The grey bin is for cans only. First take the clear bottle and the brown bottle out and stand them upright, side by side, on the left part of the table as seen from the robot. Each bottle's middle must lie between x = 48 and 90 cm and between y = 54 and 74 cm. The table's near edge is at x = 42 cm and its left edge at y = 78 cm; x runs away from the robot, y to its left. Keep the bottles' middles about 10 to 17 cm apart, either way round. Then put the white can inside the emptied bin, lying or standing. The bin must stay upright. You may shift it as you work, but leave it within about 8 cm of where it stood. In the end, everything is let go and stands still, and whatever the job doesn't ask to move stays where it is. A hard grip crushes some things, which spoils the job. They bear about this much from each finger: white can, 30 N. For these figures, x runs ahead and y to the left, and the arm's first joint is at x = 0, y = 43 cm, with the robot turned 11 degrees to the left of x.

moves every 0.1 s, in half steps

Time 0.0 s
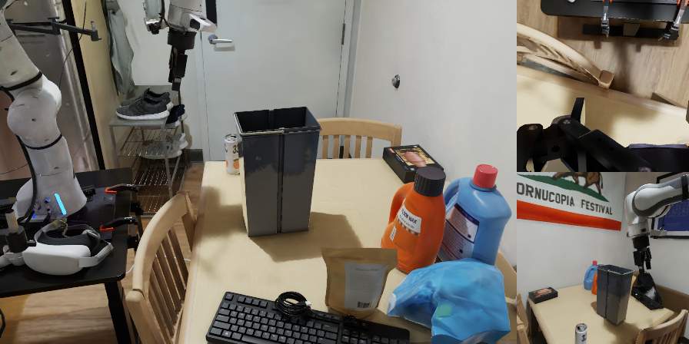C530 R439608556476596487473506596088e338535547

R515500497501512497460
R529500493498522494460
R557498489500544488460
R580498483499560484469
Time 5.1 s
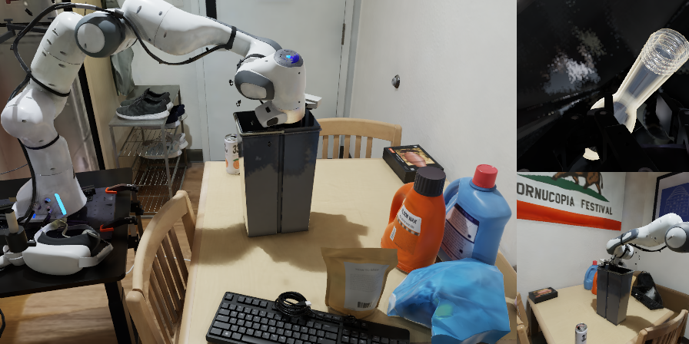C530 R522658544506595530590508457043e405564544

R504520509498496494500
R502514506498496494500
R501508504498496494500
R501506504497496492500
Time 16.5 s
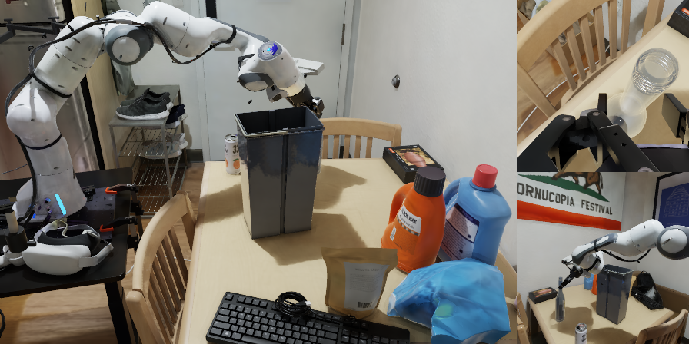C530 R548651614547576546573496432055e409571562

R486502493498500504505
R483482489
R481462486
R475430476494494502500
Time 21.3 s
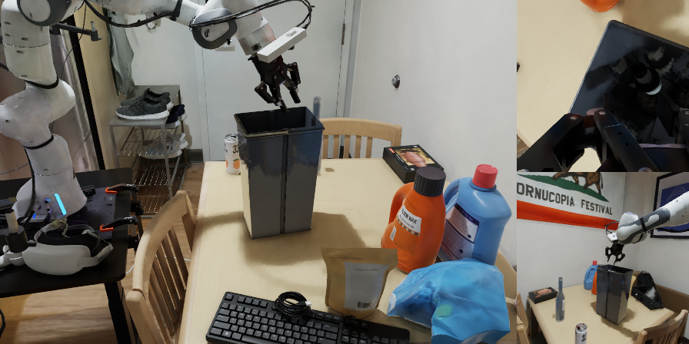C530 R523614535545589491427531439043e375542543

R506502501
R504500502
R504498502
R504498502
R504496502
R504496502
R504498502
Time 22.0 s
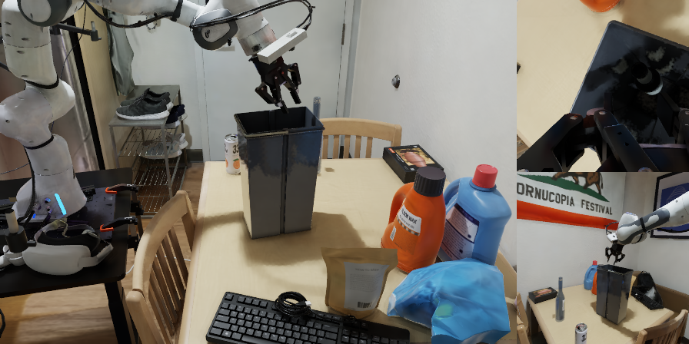C530 R523614535546589491427532440043e376542543

hold
hold
hold
hold
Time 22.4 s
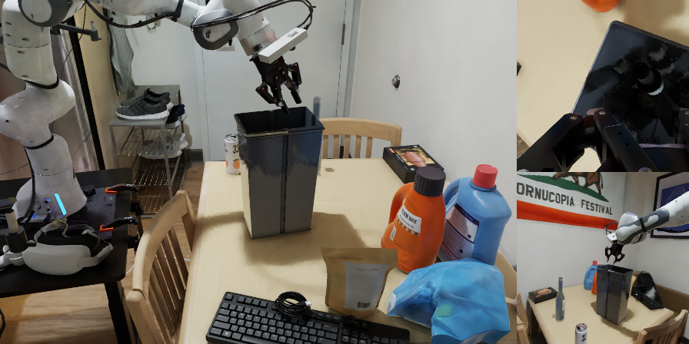C530 R524614536546589491427532440043e376542542

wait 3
R499516498
R502532499
R504564499
R510590501500498500500
R513608498
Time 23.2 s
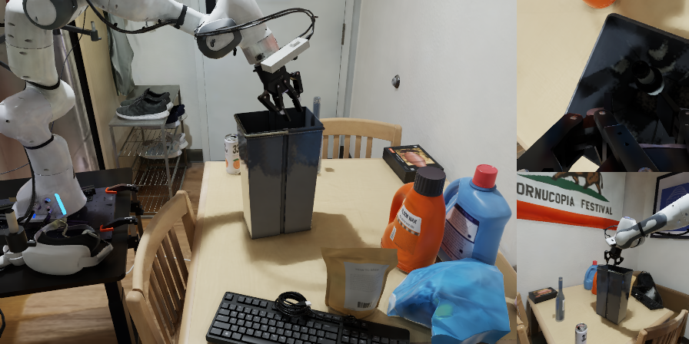C530 R525622536545589491427531439043e379544541

R514614496
R513612491
R515610490
R516600485
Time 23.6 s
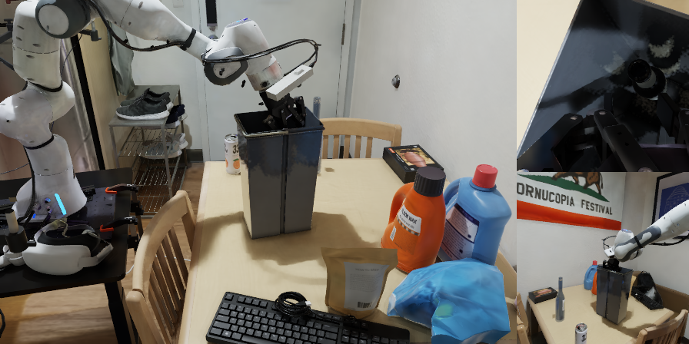C530 R528639535544589492427531439043e386549539

R517594479
R517576475
R518560473
R518540476
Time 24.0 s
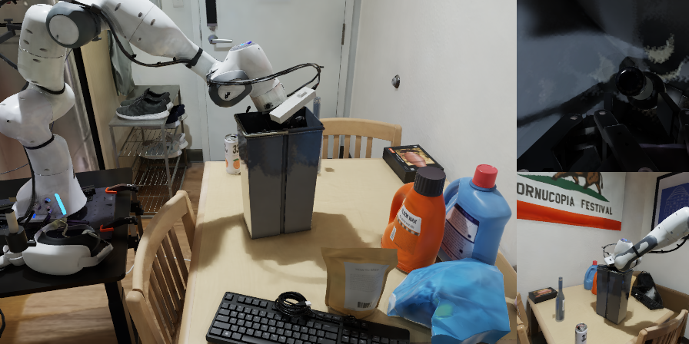C530 R530652532544589492427531439043e392553537

R519528478
R515518483
R513514487
R509508489
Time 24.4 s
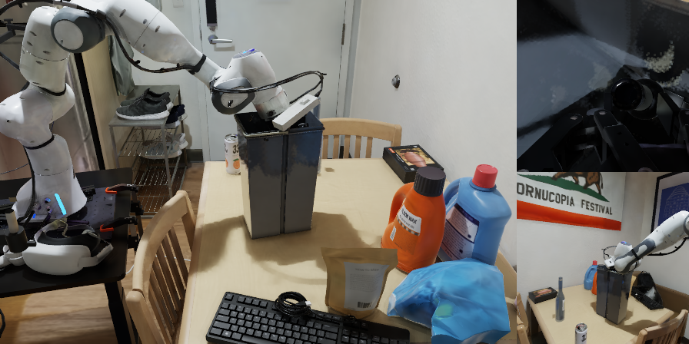C530 R532656530544589492427531439043e395555536

R507504493
R504500492
R504498492
R503498493
R502498492
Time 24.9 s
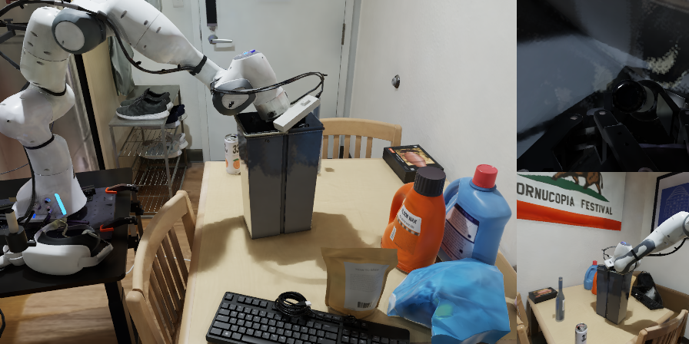C530 R532656530544589492427531439043e395556536

R502498492499498498460
R500498493499498498460
R499500496499498498460
R498500497498498501467
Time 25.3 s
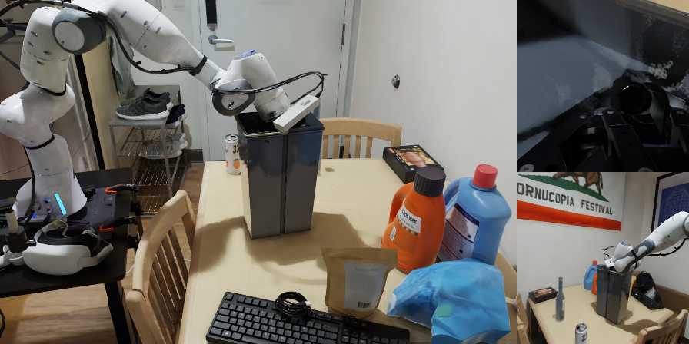C530 R533656529545589492427532439032e395556536

R498502497498498501467
R499502498500498500468
hold
hold
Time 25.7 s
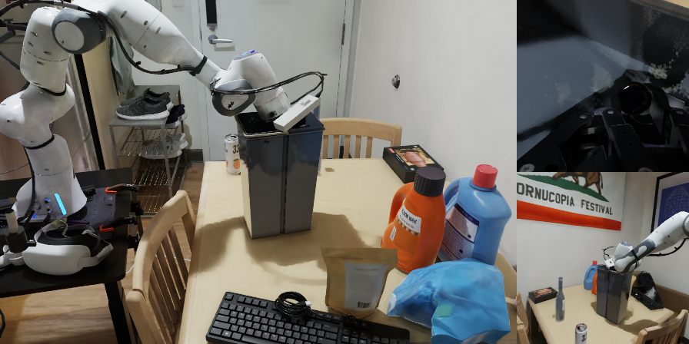C530 R533656529545589492427531439032e395556536

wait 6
R496494505
R491484508
R485466517
R478448524499502503490
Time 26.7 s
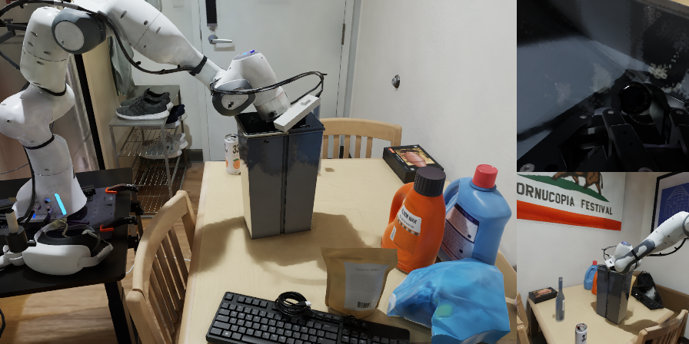C530 R533655529545589492428531438032e395555536

R463418531496502505490
R451392535492506510490
R440368532485508514490
R430356529480512518490
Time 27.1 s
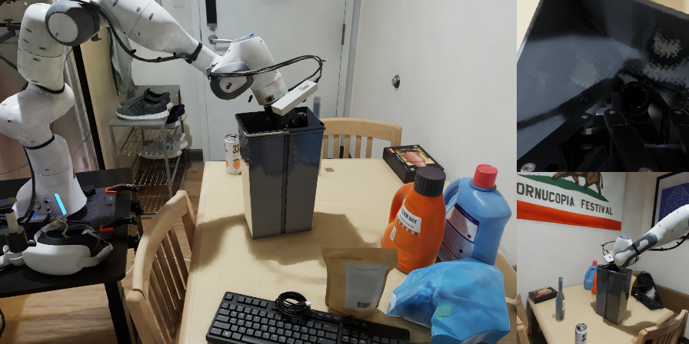C530 R529645532542590488427526437029e390551539

R427352520477516520490
R429352508474518519471
R434348498477518515472
R441346494481518510473
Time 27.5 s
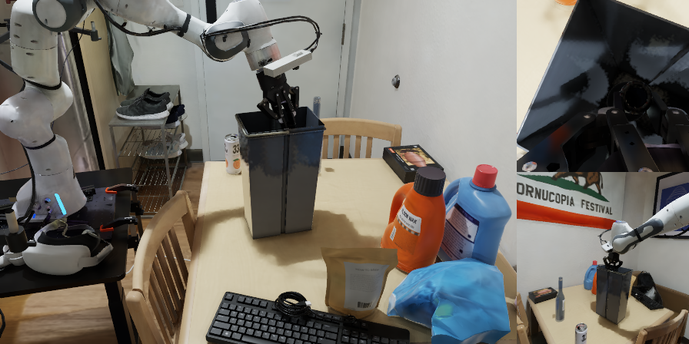C530 R521626535533592478422513439027e381545544

R447336489486518504490
R449326488490518499490
R452316489494518494490
R451310494497516492490
